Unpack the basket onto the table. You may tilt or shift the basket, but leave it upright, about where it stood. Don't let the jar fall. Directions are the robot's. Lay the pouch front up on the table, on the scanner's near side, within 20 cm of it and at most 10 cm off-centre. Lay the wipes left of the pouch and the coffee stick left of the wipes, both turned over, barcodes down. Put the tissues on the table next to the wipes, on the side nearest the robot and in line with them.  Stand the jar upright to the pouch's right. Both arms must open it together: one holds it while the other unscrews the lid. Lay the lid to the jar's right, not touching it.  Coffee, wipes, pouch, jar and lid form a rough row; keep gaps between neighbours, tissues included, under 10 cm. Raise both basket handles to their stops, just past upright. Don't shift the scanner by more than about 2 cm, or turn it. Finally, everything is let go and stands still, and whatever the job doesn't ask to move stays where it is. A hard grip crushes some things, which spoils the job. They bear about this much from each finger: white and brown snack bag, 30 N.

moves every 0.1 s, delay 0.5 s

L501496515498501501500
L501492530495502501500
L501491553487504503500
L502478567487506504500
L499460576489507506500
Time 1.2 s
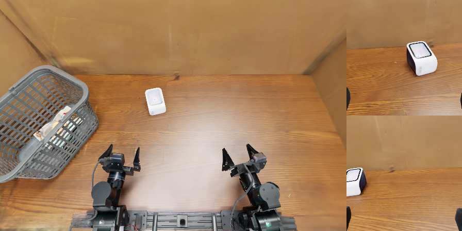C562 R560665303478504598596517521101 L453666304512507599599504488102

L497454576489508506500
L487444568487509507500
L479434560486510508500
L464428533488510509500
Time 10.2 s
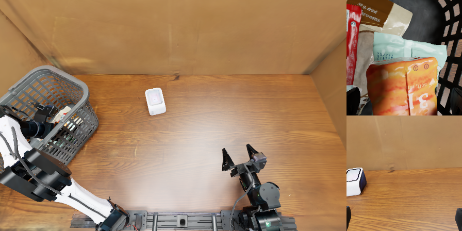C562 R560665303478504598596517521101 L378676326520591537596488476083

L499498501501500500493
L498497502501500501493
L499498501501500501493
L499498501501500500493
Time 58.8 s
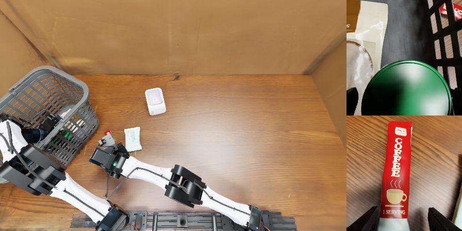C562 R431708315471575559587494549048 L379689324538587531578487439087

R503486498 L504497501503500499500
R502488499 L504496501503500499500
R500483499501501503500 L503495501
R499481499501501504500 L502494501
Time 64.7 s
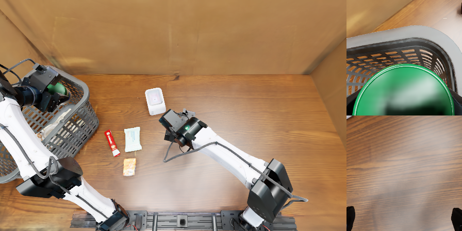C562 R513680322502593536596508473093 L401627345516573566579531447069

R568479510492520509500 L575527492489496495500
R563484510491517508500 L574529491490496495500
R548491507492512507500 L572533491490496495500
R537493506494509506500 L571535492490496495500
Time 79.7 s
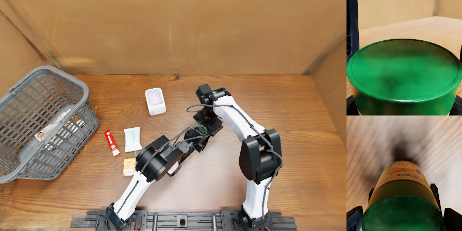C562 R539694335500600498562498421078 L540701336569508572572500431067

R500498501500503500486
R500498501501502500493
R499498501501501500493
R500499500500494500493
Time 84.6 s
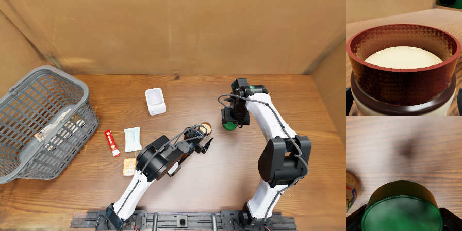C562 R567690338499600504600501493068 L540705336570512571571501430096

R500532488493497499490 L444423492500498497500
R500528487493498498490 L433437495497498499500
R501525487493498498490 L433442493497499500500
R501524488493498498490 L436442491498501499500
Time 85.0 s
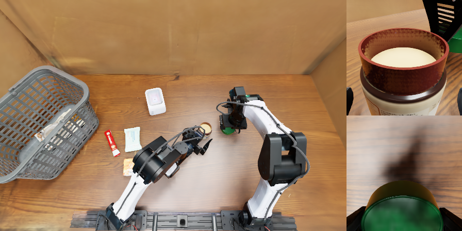C562 R567700338499600505600501498068 L538703333569514571571501430096

R500524488493498498490 L437443490498502499500
R500523488493498499490 L437446489498503500500
R500523488493498499490 L439445490500504501500
R500519489494498499490 L441438494503504501500
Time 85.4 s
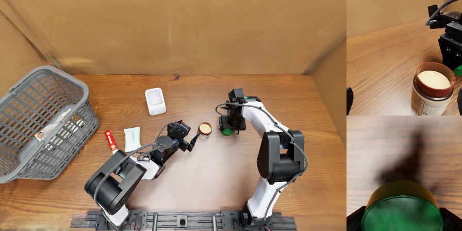C562 R567704338499600504600501499068 L517681331564521574576499435096

R499510494497499499490 L442434495505505502500
R499503499 L441437494504505503500
L441439494505505505500
L440440495506505506500
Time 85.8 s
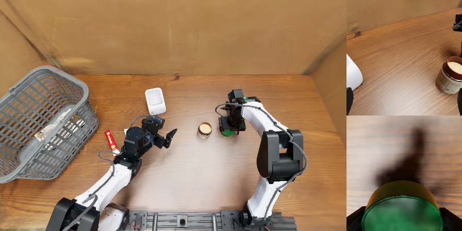C562 R567706337499600502600501499068 L490669330557533575581492441096

L439444497506505507500
L436451499504504508500
L434454500505504510500
L431457502506503512500
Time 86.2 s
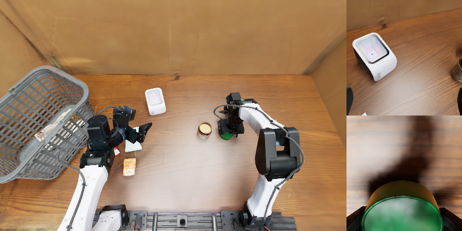C562 R567710334499600498600501501068 L465656330552542574584488448096

L429460503506502514500
L427467503504500515500
L424473503503499516500
L422484500501498516500
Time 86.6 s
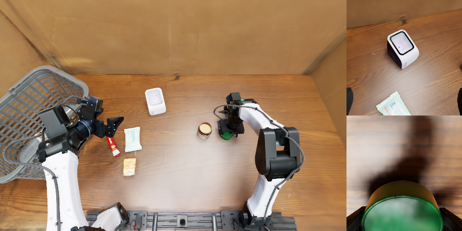C562 R567710334500600498600500501068 L441643329547550573587485454096

L420494498498497517500
L421508494495497517500
L422519492493498518500
L428533486491499517500
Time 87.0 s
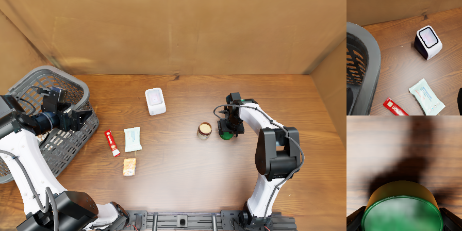C562 R567710334500600498600500501068 L415634330539557572590490459096

L434542482490501516500
L446546479489503513500
L455547478489505512500
L468538481491505510500
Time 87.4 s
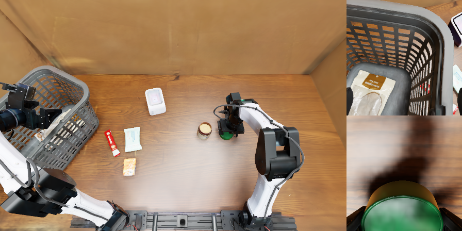C562 R567710334500600498600500501068 L388634330527565571594499465096

L477530484492505508500
L487517490496504506500
L493510495498503503500
L497504497
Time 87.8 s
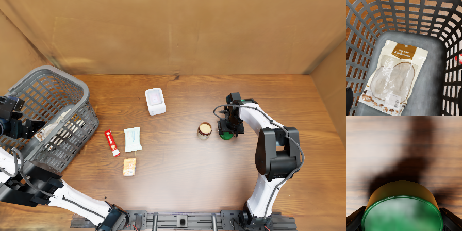C562 R567710334500600498600500501068 L366650325518576562594506466096

L498502499
L498501499
hold
hold
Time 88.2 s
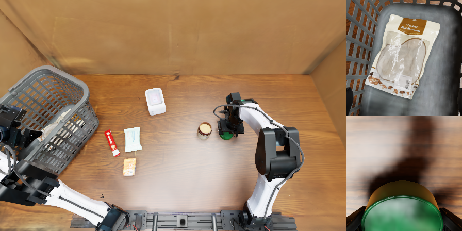C562 R567710334500600498600500501068 L360658321514582556592510462096

hold
L500498500
L500498501
L501498501
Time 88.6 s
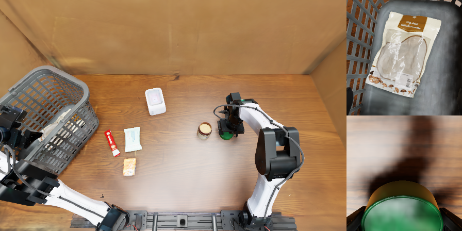C562 R567710334500600498600500501068 L359660321514583554591510461096

L501498501
L501498501
L501498501
R500500500500500500525 L503511506496501502500
R500500500500500500525 L505524512492503503500
R500500500500500500516 L509547518483505505500
L515563525477506507500
R500491500 L515573525474505507500
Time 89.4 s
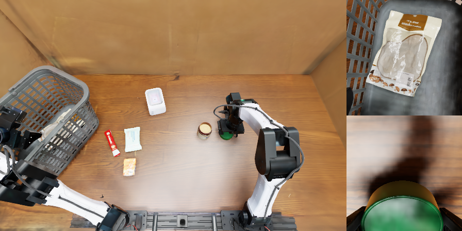C562 R567710334500600498600500501068 L359660320514583555591511460096

R500483500 L513576518472503506500
R500468502 L507566508477501505500
R500456505 L502557502482499505500
R508444503505500501500 L500544497488498504500
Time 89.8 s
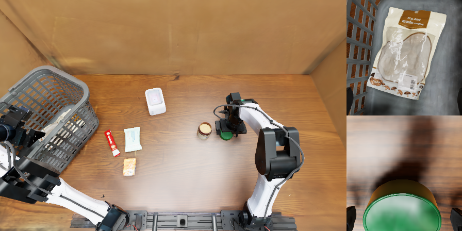C562 R567710334500600498600500501091 L359666325512586549589513456096

R517436500506500501500 L501537495491498503500
R521439498507499501500 L503530495493498501500
R523447500508499501500 L504526496495499501500
R514465499506498500500 L504517497499499506500
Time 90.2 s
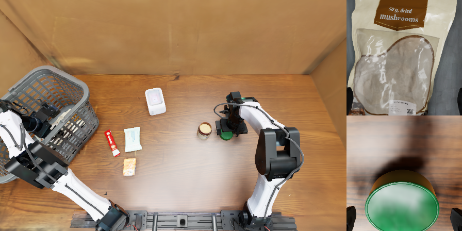C562 R567707333500600494600500501092 L364687334510595529584508447096

R507478500505498500500 L505510496503499512500
R502484501504498500500 L505499496505499517500
R502484501504498500500 L503496496506498520500
R502484501504498500500 L499493499504498515500
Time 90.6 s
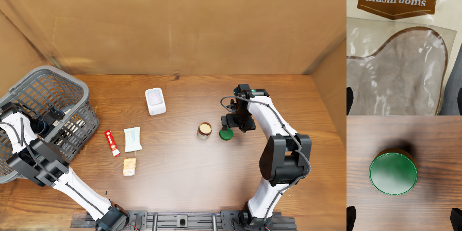C562 R572692331500600494600500499092 L363696333507597524584508447096

R502484501504499500500 L495492500501498509500
R502486502504499500500 L492494502499498506500
R502490501 L488494504500498506500
R502496500 L486493505500498507500
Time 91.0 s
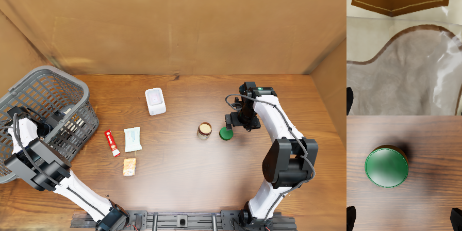C562 R574689331500600495600500500092 L362700334494594533582524448096

L485493506500498507500
L487494505500498506500
L489494504500498506500
L490495504500498506500
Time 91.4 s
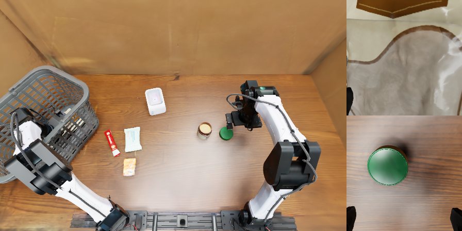C562 R574685332500600498600500501092 L361700335487592536580531449096

L490495503500498506500
L490495503500498506500
L492496502499498505500
L494497501499498504500
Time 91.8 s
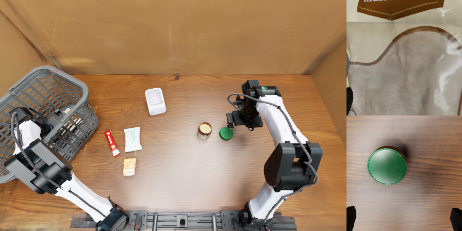C562 R574685332500600499600500502092 L360700336487592537580532449097

L495497500
L497498499
hold
hold
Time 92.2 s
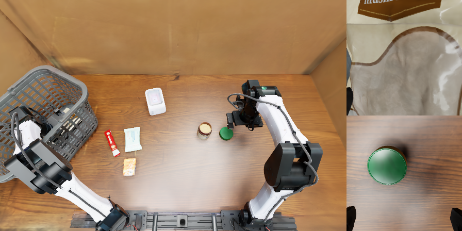C562 R574685332500600499600500502092 L359699337484591537579534450097

hold
L501495501500500500495
L502492502501500500495
L502485503501500501495
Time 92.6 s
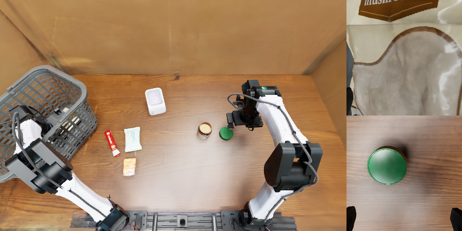C562 R574685332500600499600500502092 L358699337481591536579536450097

L503481502501501501495
L501476502503501502495
L499471503504501503495
L498466505506502503495
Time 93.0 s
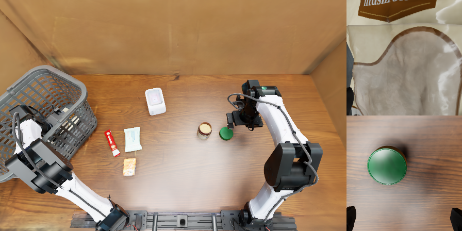C562 R574685332500600499600500502092 L358698337481591537579537451094

L496461506507502504495
L495459507509503505495
L494457508510503507495
L491454510512504509495
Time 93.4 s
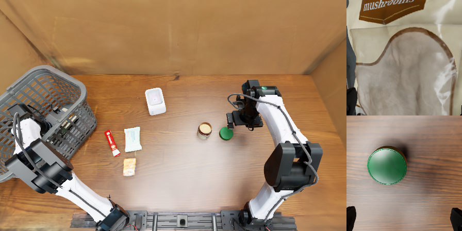C562 R574685332500600499600500502092 L358697337480591536579537451088

L487454512514504511495
L487464512512504511495
L489478508509503508495
L499497503504503502495
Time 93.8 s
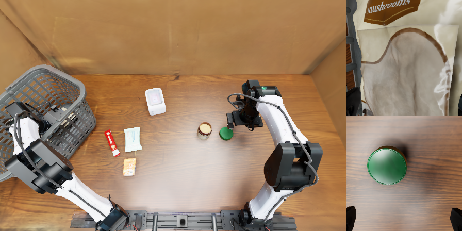C562 R574685332500600499600500502092 L357694338479591537579538451083

L502506501502503500495
L506512499500503498495
L508517497498503496495
L511520495498503495495
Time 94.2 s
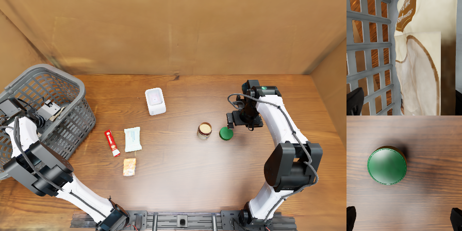C562 R574685332500600499600500502092 L352684343470582548573553456076

L513522493498502495495
L515523492497502495495
L517521491497503494495
L515515492498502495495
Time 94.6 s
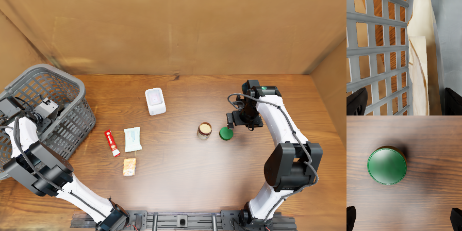C562 R574685332500600499600500502092 L349681346466578552569559458069

L514512493498502496495
L514509494499503496495
L512506495499502497495
L512505495499503497495
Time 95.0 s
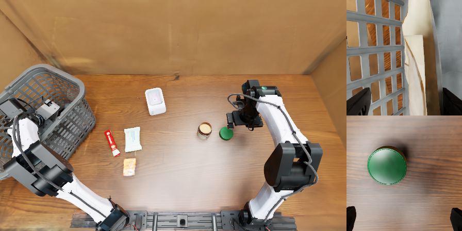C562 R574685332500600499600500502092 L349684345466579552570558458062

L512504495499502497495
L512504495499502497495
L510500496500502497495
L506495499501502499495
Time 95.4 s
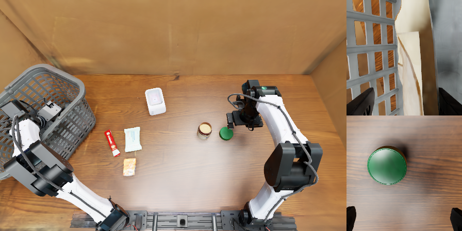C562 R574685332500600499600500502092 L350687345467579551570557457055

L505493500502502499495
L504495501501502499495
L503499501501501499495
L502501500500501499495
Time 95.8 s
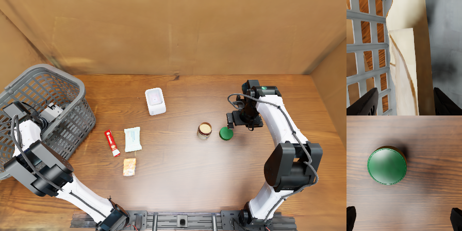C562 R574685332500600499600500502092 L351689343468581549571555456049

L501502500500500499495
L500501500500500500495
L500501500500500500495
L500501500500500500495
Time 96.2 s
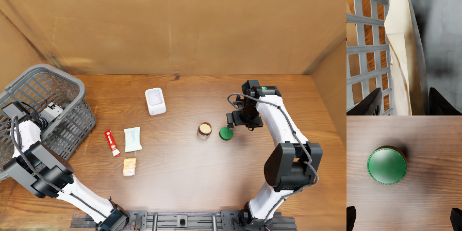C562 R574685331500600499600500502092 L353687343469580551571555456042

L500501500500500500495
L500501500500500500495
L499501500500500500495
L499500500500500500495
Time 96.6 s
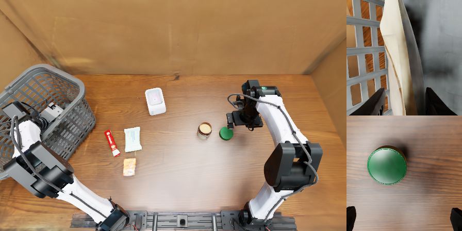C562 R574685331500600499600500502092 L353687343470580551571555455035

L499500500500500500495
L500500500500500500495
L500500500500500500495
L500500500500500500508
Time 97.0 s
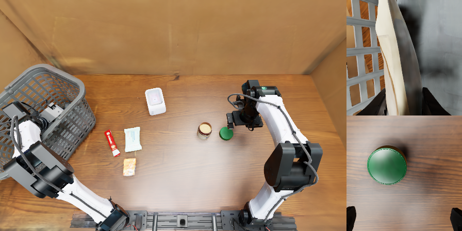C562 R574685331500600499600500502092 L353688343470580551571555455029

hold
hold
hold
hold
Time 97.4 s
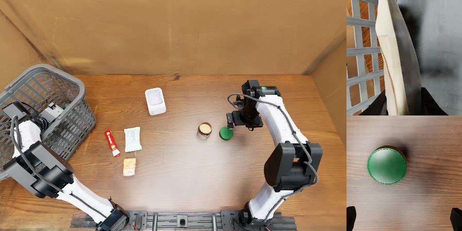C562 R574685331500600499600500502092 L353688343470580551571555455026

L503492498
L507483496
L513457493501501502500
L516433492504502504500
L517412494508503508500
L517401499511505511500
L521399502513507513500
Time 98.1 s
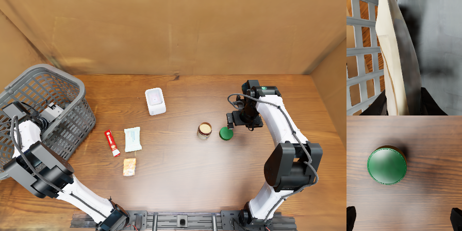C562 R574685331500600499600500502092 L354687343471581551571554455026

L527403501513509514500
L537411498512510514500
L543416496511511514500
L554425494510512515500
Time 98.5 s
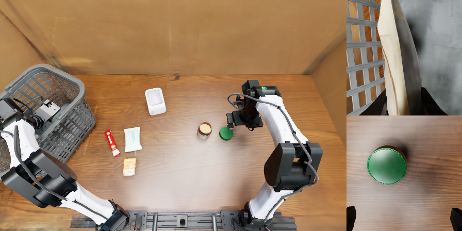C562 R574685331500600499600500502092 L359671338470580552570555455026

L562433492509512516500
L572451489508512515500
L575470486505511514500
L574489487503509514500
